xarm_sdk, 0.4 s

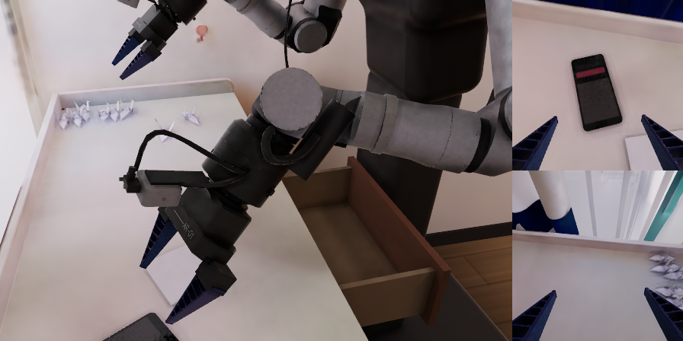R 533 -204 189, 79 15 -60, 17 -99 -3, 103. L 499 355 94, 68 18 -71, 25 -97 -1, 103. Camera 478 771 516, -21 -82 -53, -97 24 0
right.set_servo_cartesian([533.3, -204.4, 188.8, -177.0, -53.3, 7.3])
right.set_gripper_position(850)
left.set_servo_cartesian([499.5, 355.4, 93.6, -179.2, -45.0, 13.9])
left.set_gripper_position(844)

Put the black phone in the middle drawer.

left.set_servo_cartesian([502.2, 360.7, 94.7, -180.0, -44.7, 16.9])
left.set_gripper_position(848)
